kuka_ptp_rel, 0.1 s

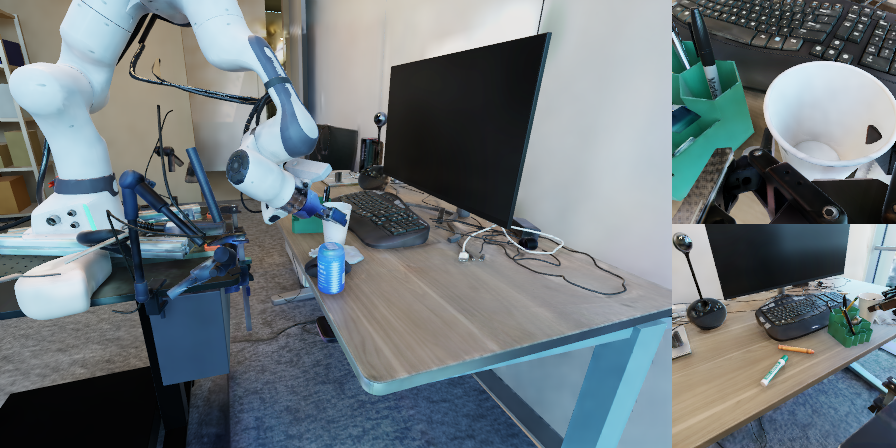R joints -6 35 -19 -124 113 125 28, 607 -120 70, 72 45 -53, 53 -85 0, 78. Camera 364 -967 372, 27 90 -34, 96 -28 1

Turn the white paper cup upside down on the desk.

PTP_REL {A1 0.99, A2 -1.37, A3 -0.47, A4 -0.23, A5 -1.61, A6 1.91, A7 2.20}
GRIP(76.7)
